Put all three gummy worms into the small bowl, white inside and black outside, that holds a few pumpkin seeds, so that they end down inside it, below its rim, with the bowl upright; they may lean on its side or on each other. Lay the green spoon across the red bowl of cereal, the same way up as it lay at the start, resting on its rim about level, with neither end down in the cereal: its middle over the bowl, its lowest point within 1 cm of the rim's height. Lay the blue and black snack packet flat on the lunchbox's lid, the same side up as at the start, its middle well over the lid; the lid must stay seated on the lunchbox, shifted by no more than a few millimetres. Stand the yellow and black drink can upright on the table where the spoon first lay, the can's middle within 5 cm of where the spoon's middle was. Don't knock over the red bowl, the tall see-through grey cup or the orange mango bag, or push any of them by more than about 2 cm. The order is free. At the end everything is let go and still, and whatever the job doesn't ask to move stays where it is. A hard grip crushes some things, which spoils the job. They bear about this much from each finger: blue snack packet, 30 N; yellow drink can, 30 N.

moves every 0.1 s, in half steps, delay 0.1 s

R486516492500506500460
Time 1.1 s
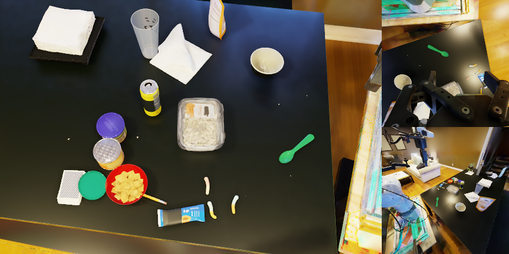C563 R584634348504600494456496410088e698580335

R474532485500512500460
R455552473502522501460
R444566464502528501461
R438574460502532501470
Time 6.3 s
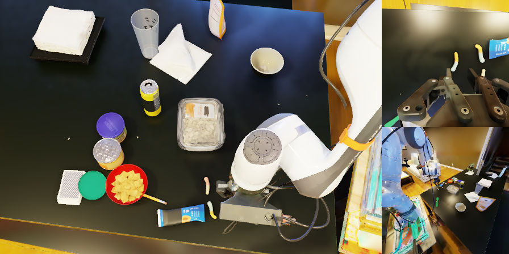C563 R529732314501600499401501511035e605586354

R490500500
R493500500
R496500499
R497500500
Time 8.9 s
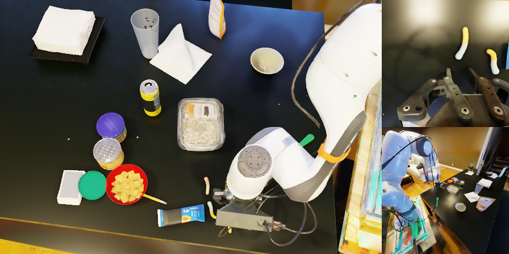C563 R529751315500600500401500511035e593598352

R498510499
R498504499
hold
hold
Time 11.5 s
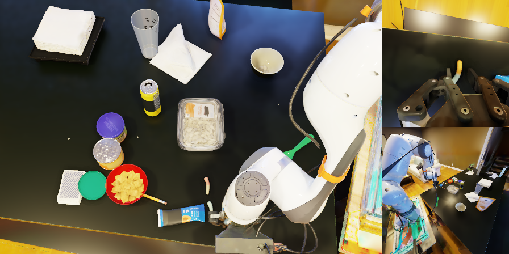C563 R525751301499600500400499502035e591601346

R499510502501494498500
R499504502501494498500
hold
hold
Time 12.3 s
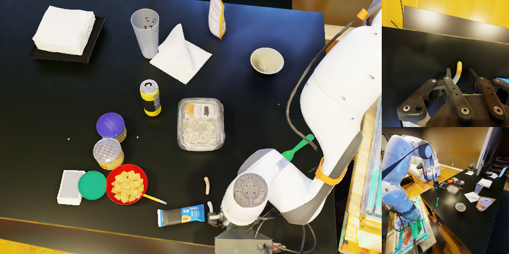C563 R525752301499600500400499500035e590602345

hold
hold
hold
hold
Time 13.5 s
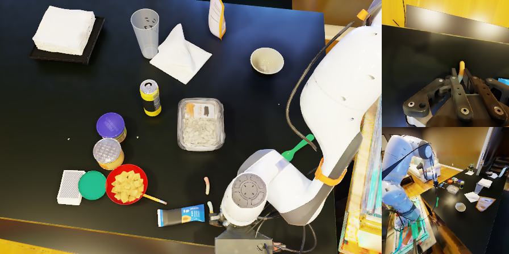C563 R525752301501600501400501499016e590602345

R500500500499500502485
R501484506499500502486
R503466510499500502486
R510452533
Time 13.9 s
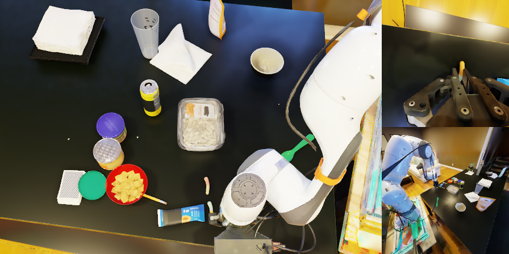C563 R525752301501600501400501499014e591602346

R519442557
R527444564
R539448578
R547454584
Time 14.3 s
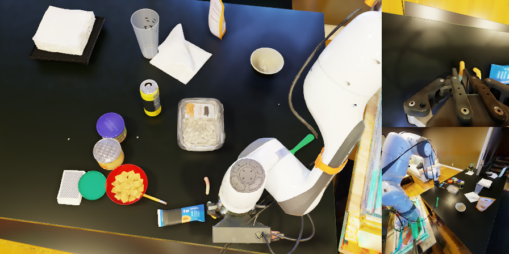C563 R524747308500600500400500499014e593598349

R550456589
R546464568
R545464570
R545466570
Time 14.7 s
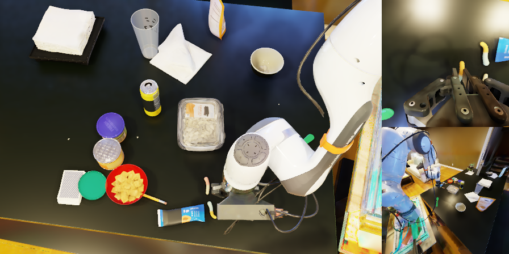C563 R527743320501600500400501499014e598593355

R546466581
R540470566
R540470569
R541468572
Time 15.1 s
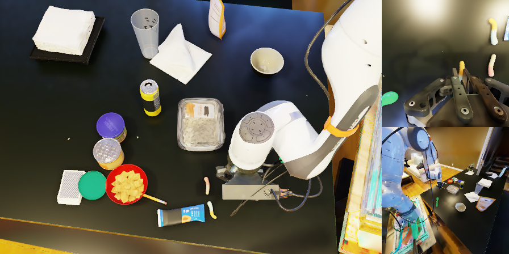C563 R531741331501600500400501499014e602589359

R545468580
R538470565
R539470568
R540470569
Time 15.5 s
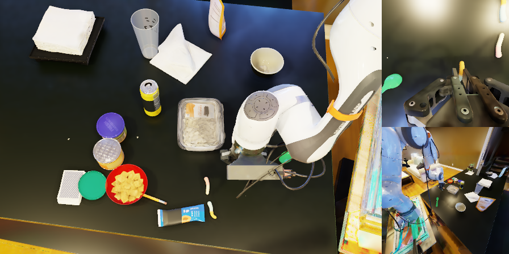C563 R534739343501600500400501499014e606586363

R543470579
R538472562
R537472566
R539472568
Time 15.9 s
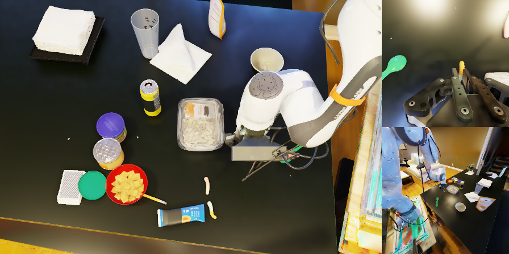C563 R537737354501600500400501499014e610584366

R541470577
R535472562
R537472566
R539472568
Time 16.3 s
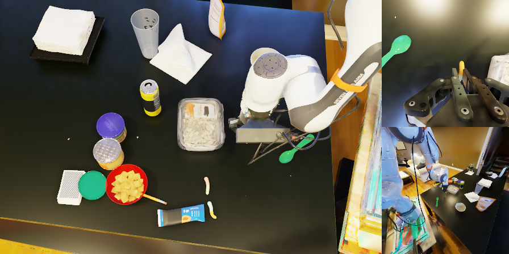C563 R540735365501600499400501499014e614582369

R541472577
R535474562
R536474565
R536474568
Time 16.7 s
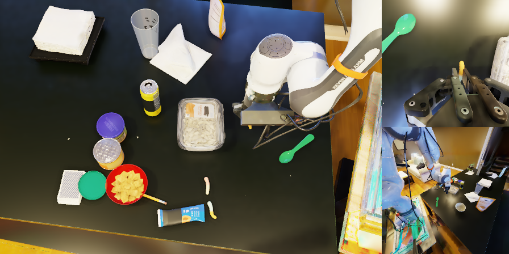C563 R543733376501600499400501499014e618580371

R540472576
R536476561
R540474566
R540474569
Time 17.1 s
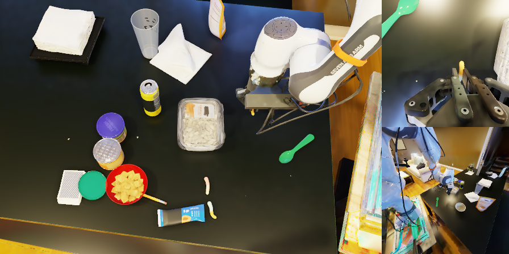C563 R546731387499600499400499499014e622579373

R543472581
R540476566
R540476569
R539474571
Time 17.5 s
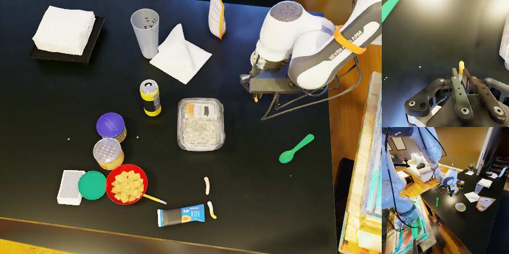C563 R549729398498600499400498499014e625578375

R541472582
R533474568
R532478573
R531482574
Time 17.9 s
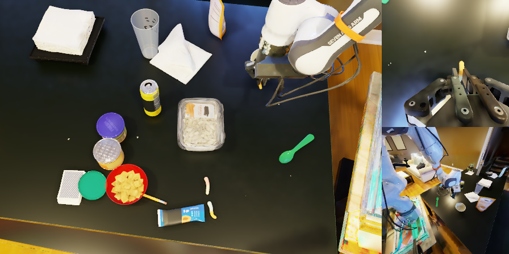C563 R553727409498600499400498499014e627578377

R534484584
R527488566
R527498569
R526510571
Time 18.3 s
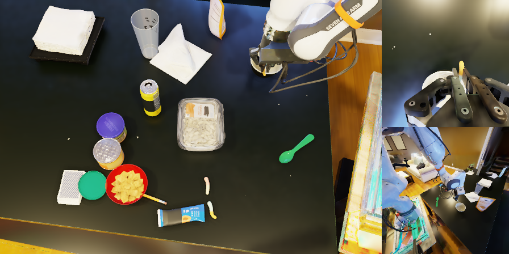C563 R557725421499600500400499499014e629578379

R523516566
R523532566
R521546564
R517562553
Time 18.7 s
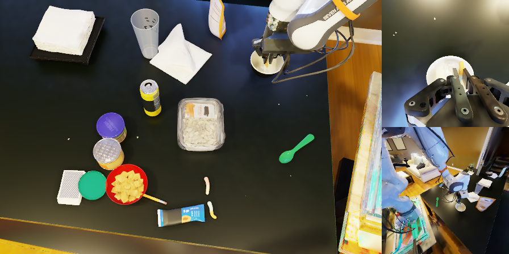C563 R560727430499600500400499499013e629580384

R511570544
R504564534
R500558523
R496548515
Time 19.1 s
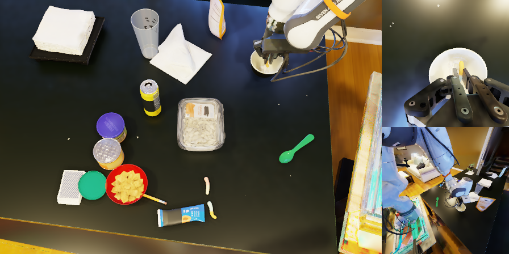C563 R563736436500600498400500500013e626585390

R496540512
R495532509
R495526509
R497520508
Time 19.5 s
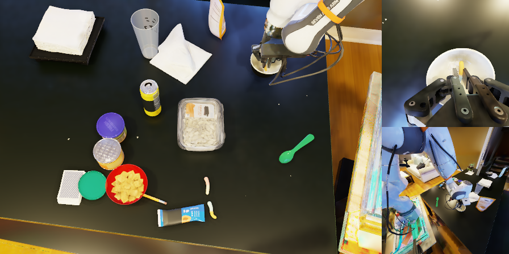C563 R563742436500600498400500499013e623589394

R497518508
R500518507
R500518507
R500516507
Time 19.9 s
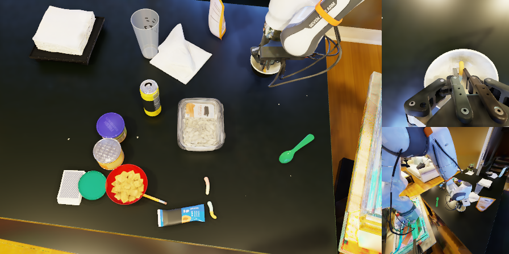C563 R563745436500600498400500499013e622590395

R498512506
R498506506
R498502506
R498500506
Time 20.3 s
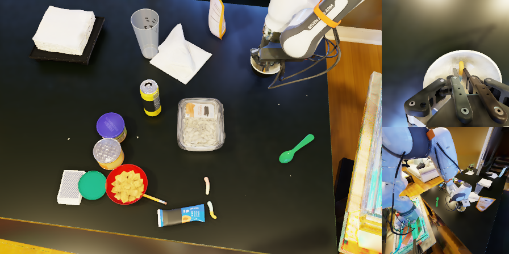C563 R563747436500600498400500499013e621592396

R500500507
R499500504
hold
hold
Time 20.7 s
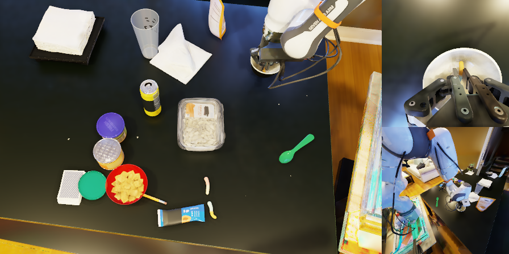C563 R562747437500600500400500498013e621592396

hold
hold
hold
hold
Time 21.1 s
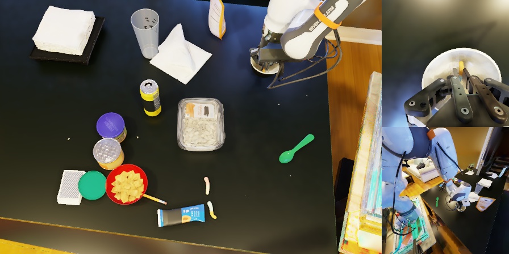C563 R562747437500600500400500499013e620592396

R501500498500500500531
R501500498500500500531
R501500498500500500530
R501500498500500500521
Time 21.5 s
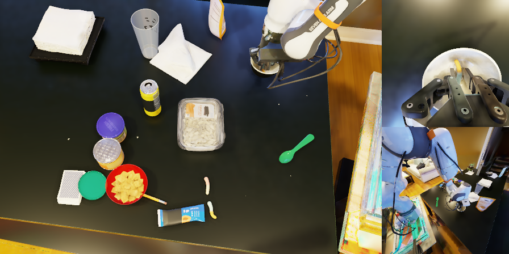C563 R562747437500600500400500499027e620592396

R501500498500500500512
hold
hold
hold
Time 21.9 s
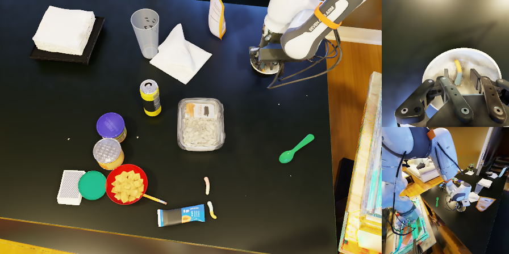C563 R562747437500600500400500499044e621591396

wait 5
R500478500
R500454500
R498422493
R497392485
R494384462
R492386445
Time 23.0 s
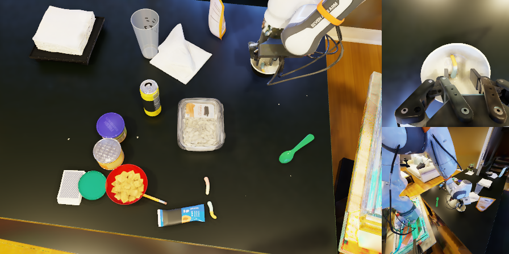C563 R560740438499600502400499499044e623588392

R486404426
R483424414494500498500
R485444415495500496500
R480460409495502496500
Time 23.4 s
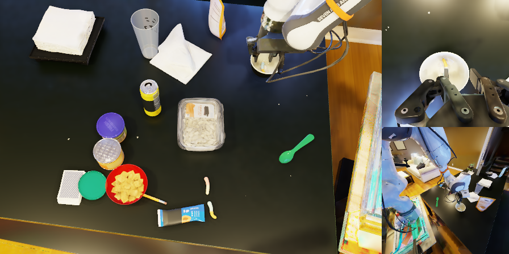C563 R556727430498600502400499498044e626581384

R476470406495502496500
R472474402494502498500
R478478420494502498500
R478480420495502496500
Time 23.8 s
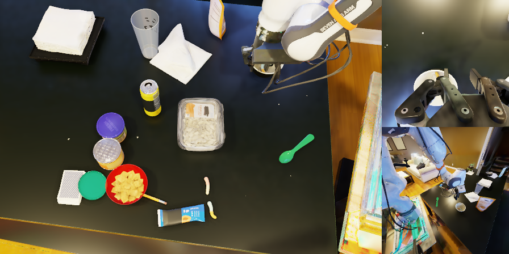C563 R551724418498600502400498498044e626579378

R477484419495502496500
R473488411495502496500
R477488424
R476490423
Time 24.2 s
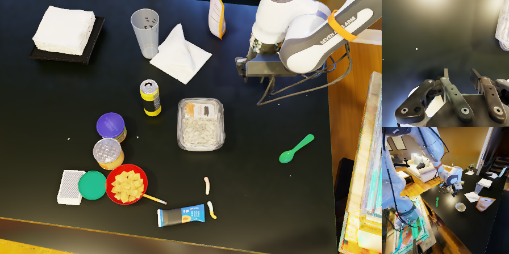C563 R545724407498600501400498497044e624578375

R474490422
R470492414
R478492427
R475494425
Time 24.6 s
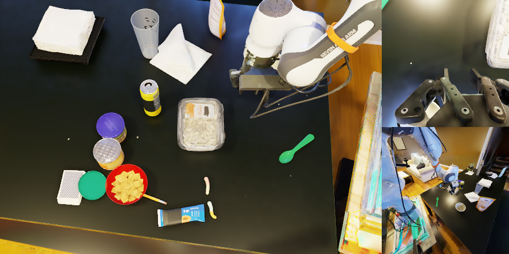C563 R540724396498600501400498498044e622578372

R472496425
R467498419
R468498433
R464500432
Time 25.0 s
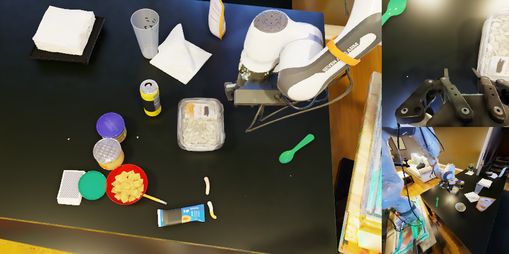C563 R536724384498600501400498498044e621578369

R460502431
R454504422
R460504434
R460504431499500494500
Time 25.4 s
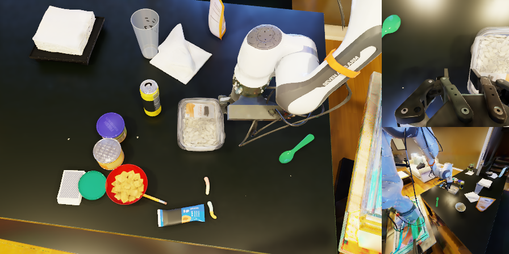C563 R531724373497600501400497498044e618579366

R458504430499500494500
R454504422499500494500
R460502434499500494500
R458504433499500494500
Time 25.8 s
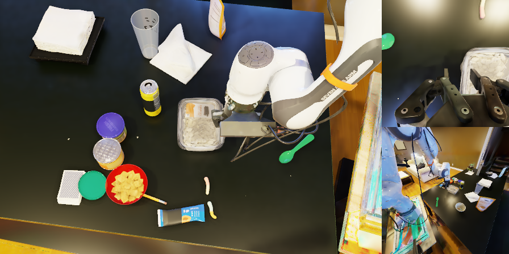C563 R526725362497600501400497498044e614581364

R455508430499500494500
R453510423499500494500
R459510435499500494500
R459518435499500494500
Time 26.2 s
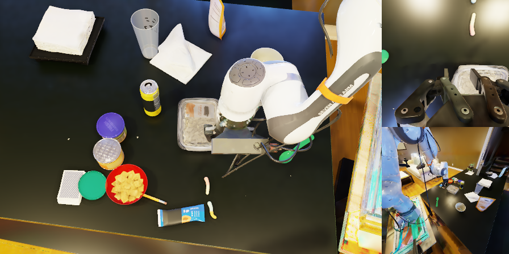C563 R521726351497600500400497498044e610583361

R457526434499500494500
R454532429499500494500
R463528446500500493500
R462540451500500493500
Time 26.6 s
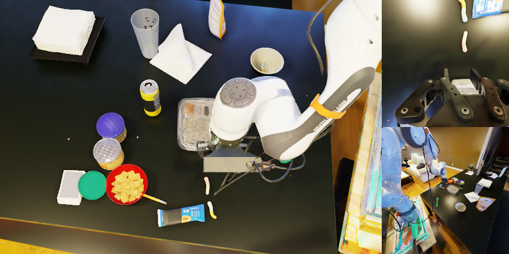C563 R516729341497600500400497498044e605587359

R461550452
R465546463
R470558467
R474564475
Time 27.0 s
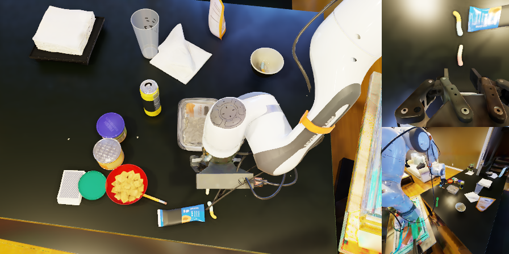C563 R513735333499600500400499497044e599592356

R475560483
R476558489
R478550493
R478544496
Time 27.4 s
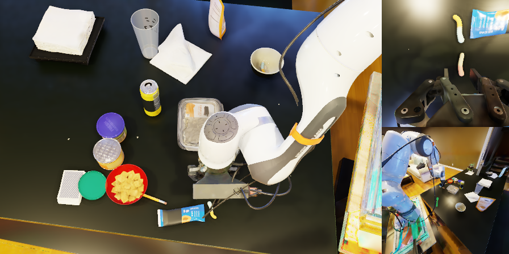C563 R512744331501600500400501497044e593598355

R482536497
R482528497
R482520497
R484518498
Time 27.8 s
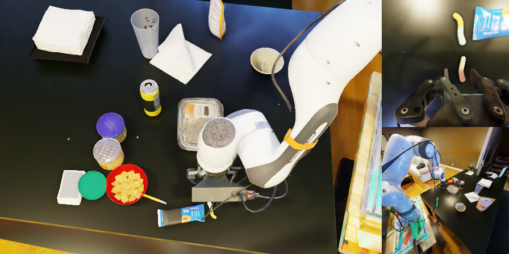C563 R511749331501600500400501497044e590602354

R484518498
R484520498
R486520499
R487514497
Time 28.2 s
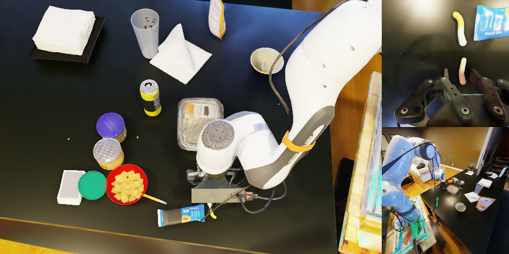C563 R511751331501600500400501497044e589603354

R487508497
R484504498
R484500498
R486500499
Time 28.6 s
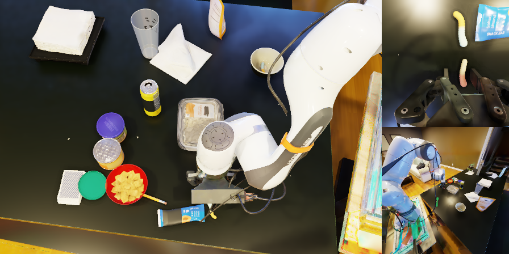C563 R511753330500600500400501497044e589604354

R488502499
R496502499
R498502499
hold
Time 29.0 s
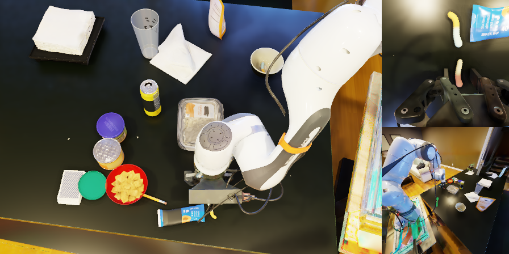C563 R509753330500600500400500498044e588605354

hold
R503498502
R503498502
R503498502
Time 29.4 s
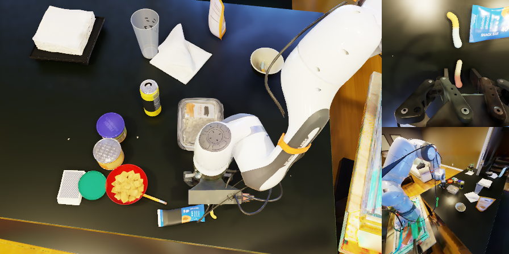C563 R509753330500600500400500498044e588606354

hold
hold
hold
R503498500500500500460
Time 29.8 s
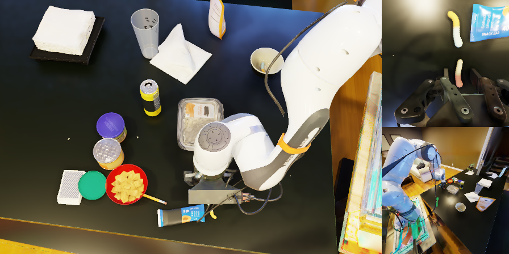C563 R509753330500600500400500498044e588606354

R501498498500500500460
R503498500500500500460
R506500499500500500469
R506502499500500500478
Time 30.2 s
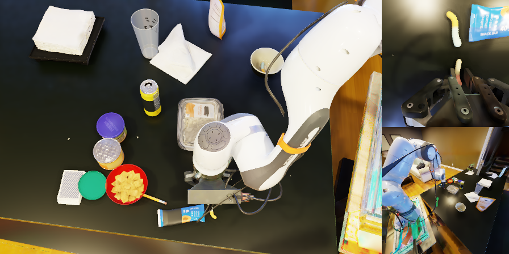C563 R509753330500600500400500498018e588605354

R506502499500500500486
R506502499500500500487
R506502499500500500488
R506502499500500500488
R504502501
R504502501
R506502499
R504502501
R504502501
R503502500
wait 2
R503478500
R503456500
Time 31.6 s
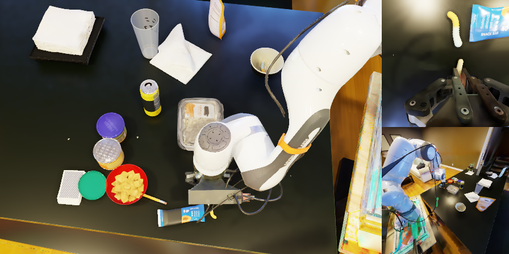C563 R509753330500600501400500497011e588605354

R505422506
R501388511
R508374529
R515372542
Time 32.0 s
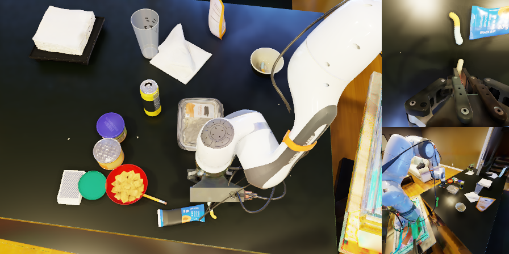C563 R510746331500600501400500499011e592600354

R529390560
R537410574497494500490
R540426576496494499490
R541440577496494499490
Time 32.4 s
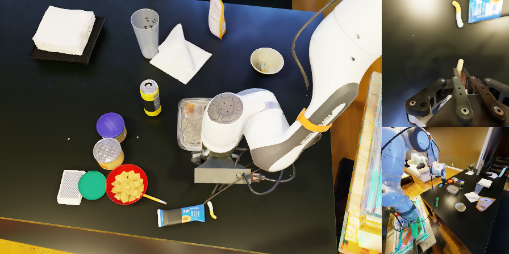C563 R514734340500600501400500500011e600591356

R541448577497494500490
R540454579497492500490
R528460559499492502490
R525464560498492503490
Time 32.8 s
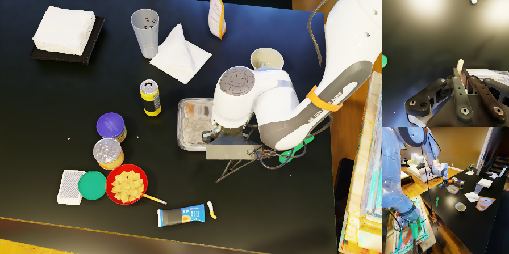C563 R521729353501600501400501500011e607585360

R524468564498494503490
R527470574496494505490
R517472563498494506490
R517472569498494506490
